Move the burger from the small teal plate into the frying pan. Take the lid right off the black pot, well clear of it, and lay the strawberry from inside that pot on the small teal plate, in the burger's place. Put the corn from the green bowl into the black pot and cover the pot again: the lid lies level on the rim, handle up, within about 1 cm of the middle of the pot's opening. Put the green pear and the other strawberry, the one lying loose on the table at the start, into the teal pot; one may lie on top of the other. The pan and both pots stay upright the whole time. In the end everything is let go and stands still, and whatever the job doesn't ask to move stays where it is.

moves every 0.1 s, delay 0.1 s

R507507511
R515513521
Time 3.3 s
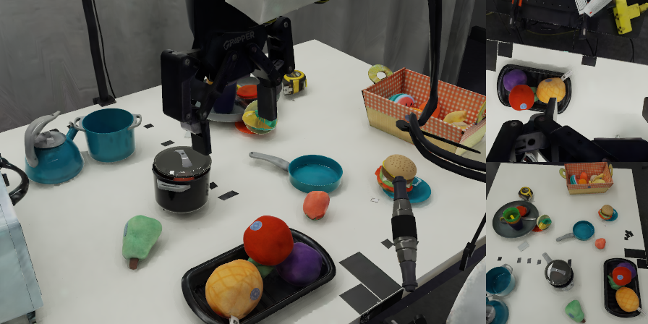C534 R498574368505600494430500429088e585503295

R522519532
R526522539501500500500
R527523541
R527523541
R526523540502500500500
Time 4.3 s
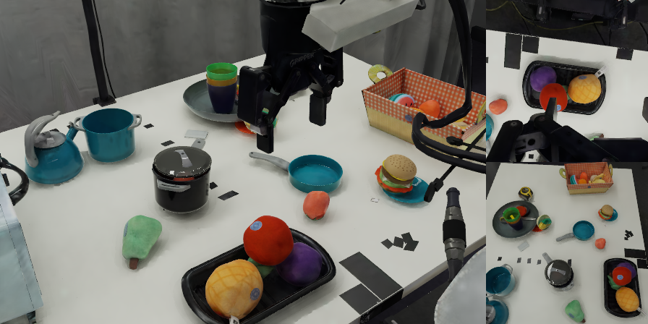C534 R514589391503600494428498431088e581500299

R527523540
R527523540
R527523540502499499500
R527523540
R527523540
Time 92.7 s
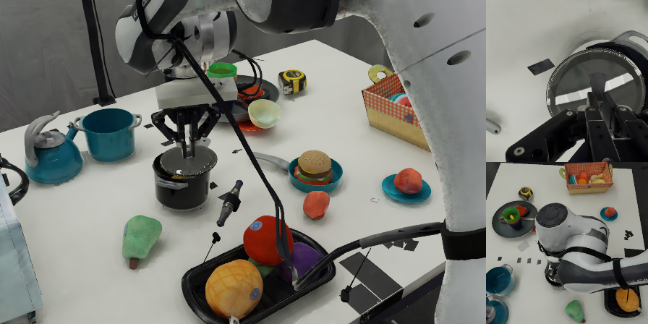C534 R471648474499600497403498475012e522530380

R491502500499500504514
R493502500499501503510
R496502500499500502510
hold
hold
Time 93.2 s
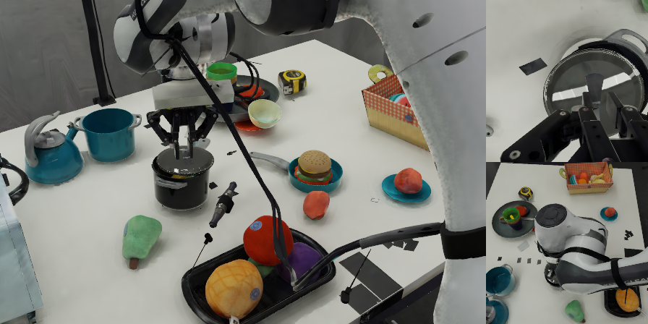C534 R469648474496600497403495476022e522531380

R500498500
R501498499
R501498499
R501498499
R501498499
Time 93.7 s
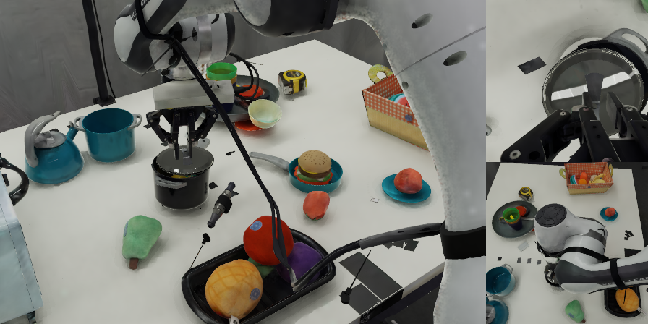C534 R469649474496600497403495475022e522531381

R501498499
R501498499
R501498499
R501498499
R501498499
R500498498
R499498497
R498498496
R497498495
R497498495
R497498495
R498498495
R498498496
R499498496
R500498496
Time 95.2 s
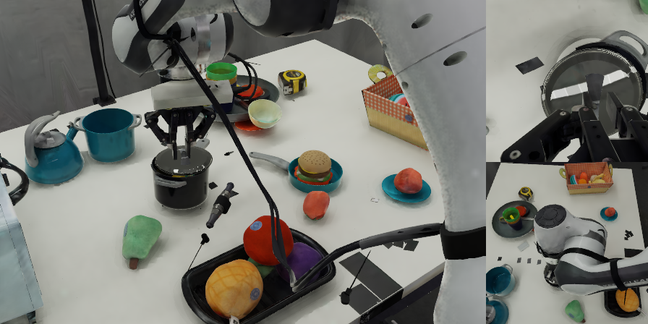C534 R468648474495600497404495474022e522531380

R501499497
R502499497
R503500498
R503500498
R502500499
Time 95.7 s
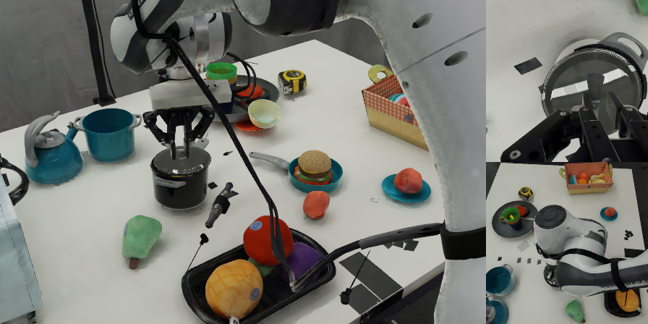C534 R467648473495600497404495474022e521531380

hold
hold
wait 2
R501492500
R501483500
R498472494501500500540
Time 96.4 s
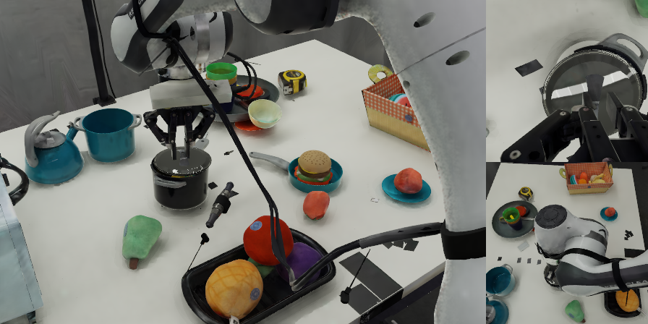C534 R468647473495600496403495475022e522530379

R495464488501500500540
R491474475501499499540
R488486464501499498540
R487500457502499497536
R487508456503499496523
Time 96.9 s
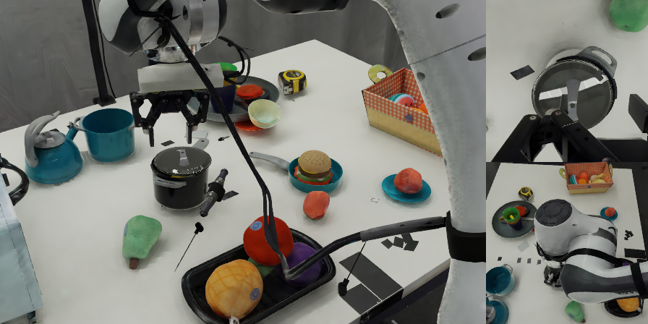C534 R463638466494600496403493475072e523523374

R487511459504498496509
R488510461504498496500
R494506476504498497500
R495504480504498498500
R496502484505498498500
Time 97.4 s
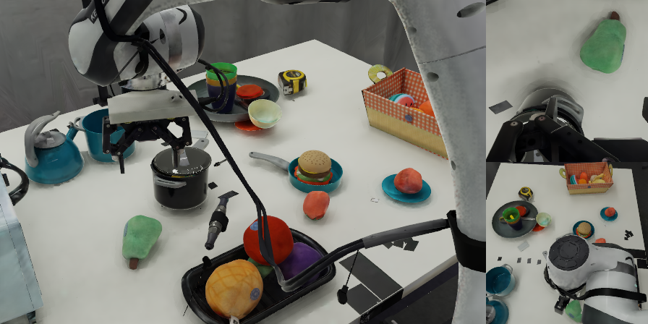C534 R456642449497600495403496475088e520519367

R496502484505498498500
R497501489505498498500
R496501490504498498500
R497501493504498498500
R497501495504498498500
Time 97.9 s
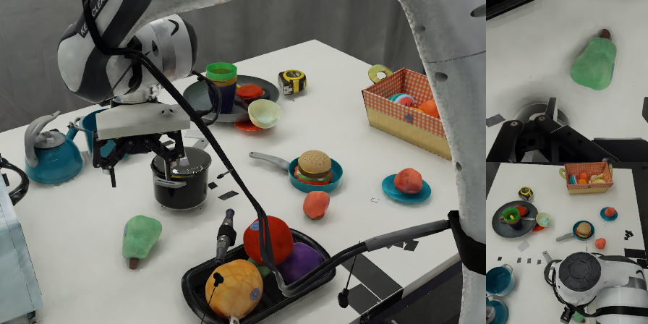C534 R454643442498600496403497475088e520517364

R497501496504498498500
R497500497504498499500
R497500497504498499500
R497500498505498499500
R496500497504498499500
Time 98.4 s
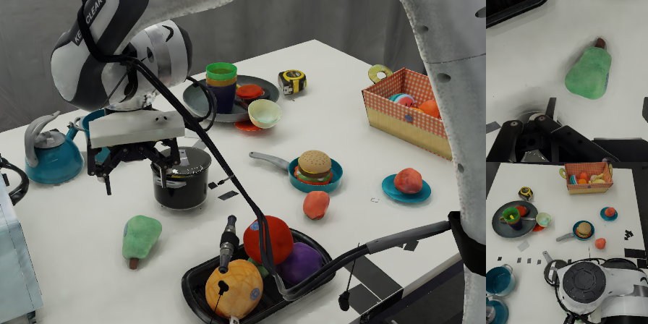C534 R453644438498600496403498475088e519516362

R497499500504498499500
R498498502504498499500
R499498505504498499500
R500498506504498499500
R500498506504498499500
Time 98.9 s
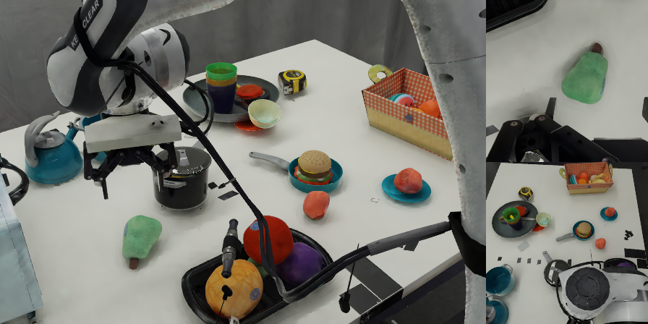C534 R452644436499600496403498475088e519516361

R500498506504498499500
R499499505503498499500
R499499502
hold
hold
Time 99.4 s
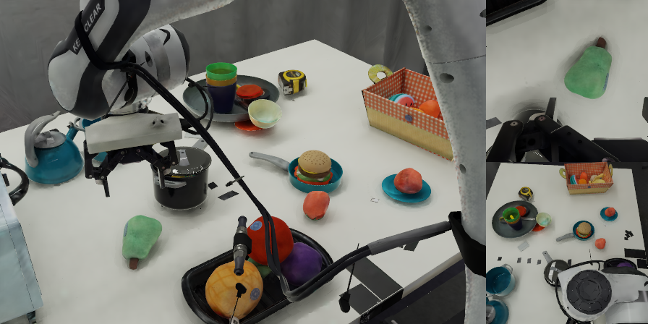C534 R452644437500600500404500473088e519516361

hold
hold
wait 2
R500514503500509500500
R500529505500517500500
R500543506500517500500
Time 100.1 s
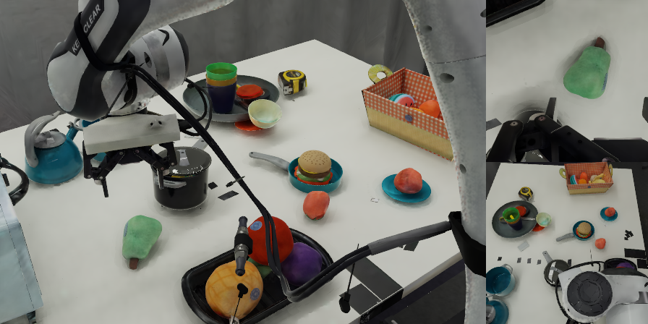C534 R452644437500600500403500477088e519516362

R498554507500513500500
R497554508499508501500
R495550507499505501500
R494542507499503501500
R491535507498502502500
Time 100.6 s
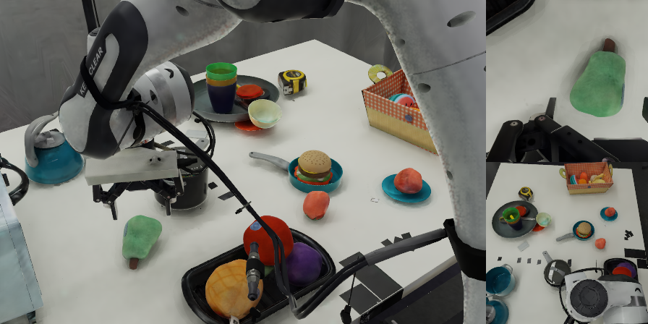C534 R454659437501600501401502489088e515521365

R490524507498502502500
R489516506498502503500
R490511506498502503500
R490509505498502503500
R491509505498502502460
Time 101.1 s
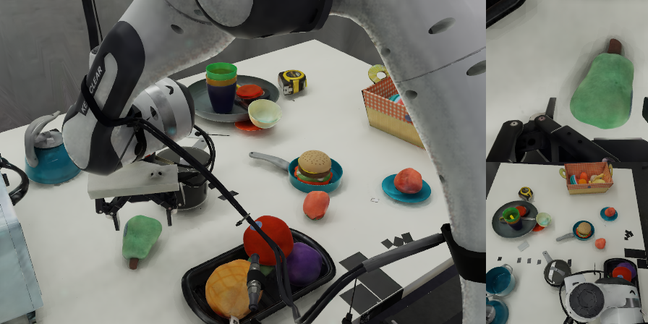C534 R454664438502600502401502489088e513525366

R492509505498502502460
R493509504498501502460
R496508503498500501460
R498506502499499500460
R500503500499499500460
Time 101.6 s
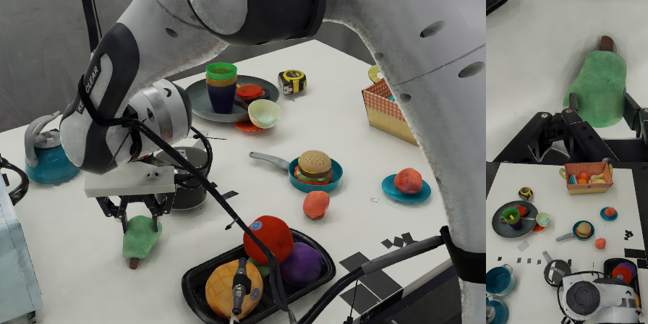C534 R452665439499600501400499492049e512527367

R501494499499499500460
R502486498499499499460
R502472497
R502458497
R504461497
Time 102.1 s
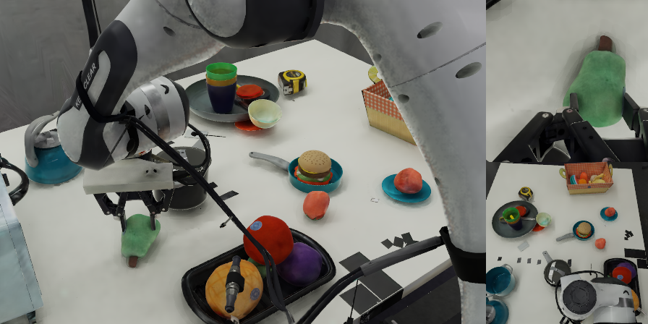C534 R451664440499600500400499491048e512527368

R506466496
R508476496
R510484495
R511488495
R510489495
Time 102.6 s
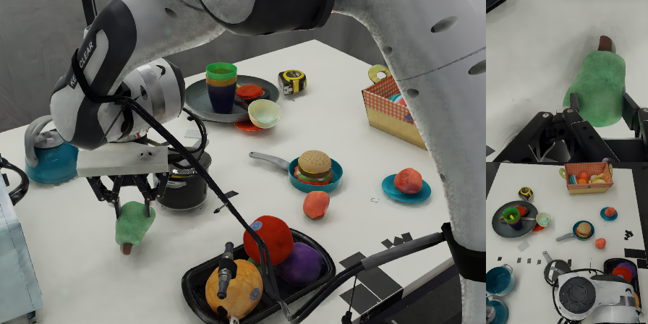C534 R450657440499600499400499491048e513524366

R508490496
R506492497
R503495498
hold
R500502501
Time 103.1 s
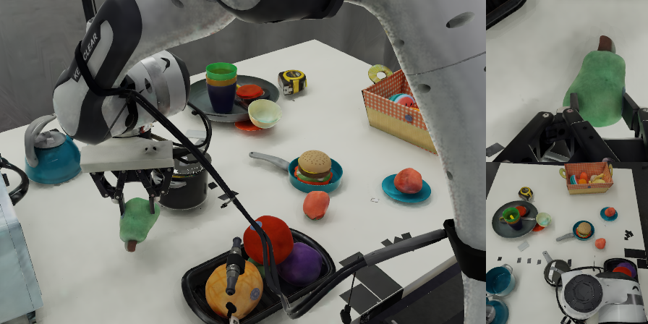C534 R452654438499600499400499490047e515521364

R499503502
R499503503
R498503503
R498503503
R498503503
R498503503
R498503502
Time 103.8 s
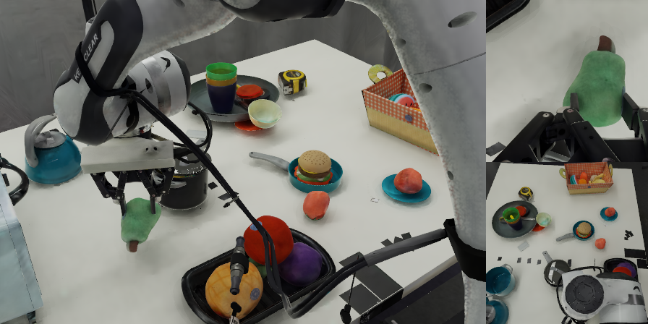C534 R453654438500600499400500490047e515521364

R498503502
R494495512503499502490
R490487522505497504490
R486484533508494506490
R484484540509492507490
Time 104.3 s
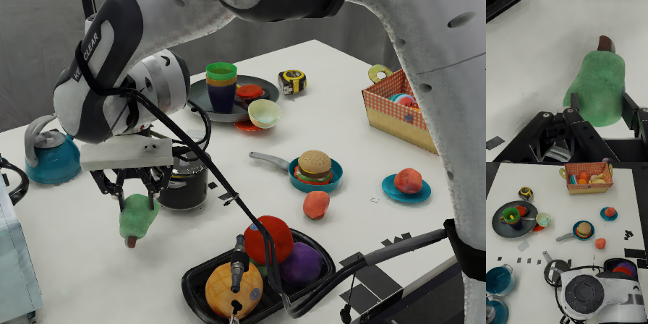C534 R451652441499600503401499490047e515521364

R484486544510490507490
R484489546511489507490
R483491547511489507490
R482492547511489507490
R481492546511489507490
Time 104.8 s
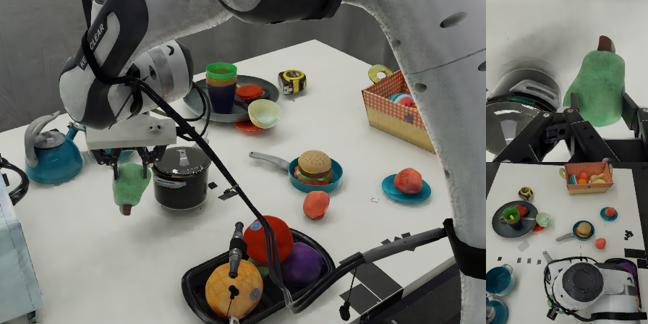C534 R446646457490598516402493480047e516522367

R480491546511489506490
R479491546511489506490
R479490546512489506490
R479490547512489506490
R479490547512490506490
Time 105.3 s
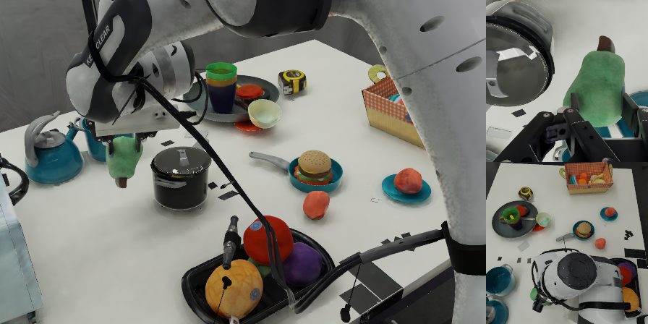C534 R441642473481594529406491468047e515528372

R480490548513490506490
R479490549513490505490
R479490549513490505490
R479490549513490505490
R479489549514490505490
